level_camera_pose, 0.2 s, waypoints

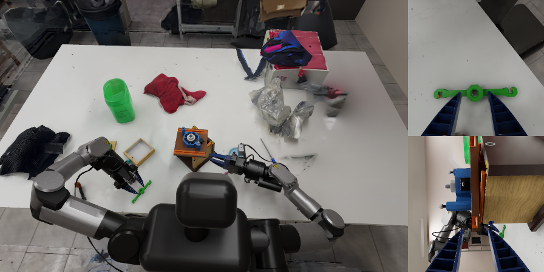R 31 919 489, -94 0 34, 0 100 0, 35. L -308 1021 385, 50 81 -32, -55 1 -84, 37. Camera 1051, 0 83 55, 100 0 0
R508730372406500534500600500035 L423755346550581468445501416037

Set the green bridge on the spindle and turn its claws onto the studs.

L424757345550581468445500416038
